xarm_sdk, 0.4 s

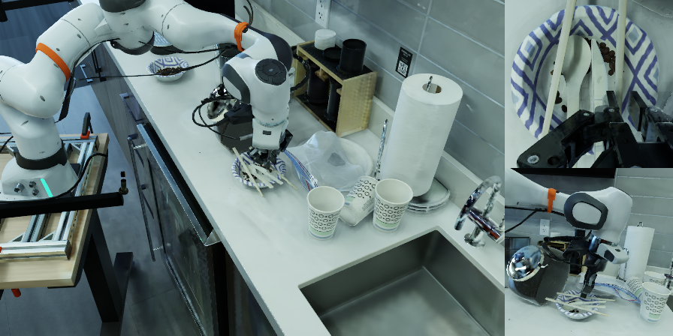R 622 -65 56, 4 26 -97, 85 50 17, 19. Camera 506 -1091 921, 5 76 -65, 100 -6 0
arm.set_servo_cartesian([622.4, -64.6, 56.2, 170.0, -11.5, 122.4])
arm.set_gripper_position(179)

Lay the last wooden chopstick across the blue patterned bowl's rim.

arm.set_servo_cartesian([582.3, -82.2, 140.4, 169.9, -11.5, 122.4])
arm.set_gripper_position(379)
